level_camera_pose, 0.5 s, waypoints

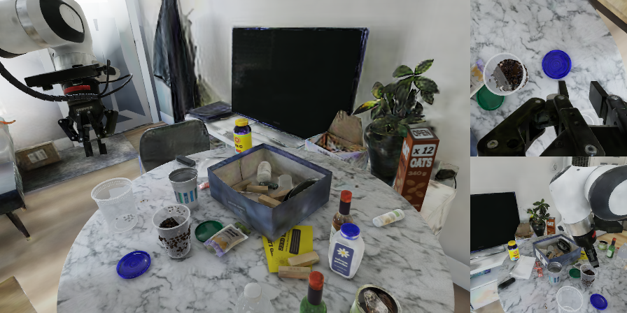R -352 272 577, 13 90 -42, -99 12 -6, 30. Camera 579, -3 47 88, 100 7 0
R412568394513590458401512494030

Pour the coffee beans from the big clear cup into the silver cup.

R400577404524584451404515479030
